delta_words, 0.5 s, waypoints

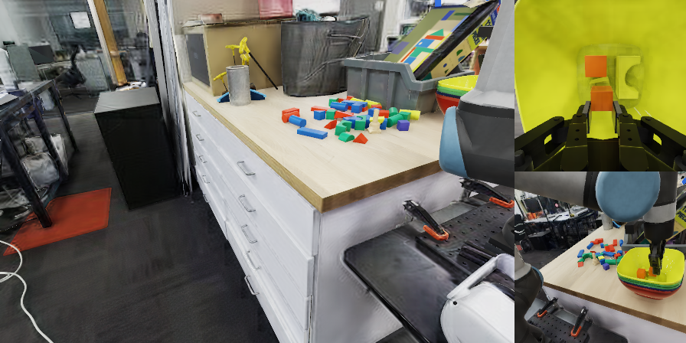R 682 195 803, 0 100 0, -38 0 93, 23. Camera 303, -3 47 88, 100 6 0

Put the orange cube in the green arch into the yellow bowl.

R up 9 tipaway 0 open 14
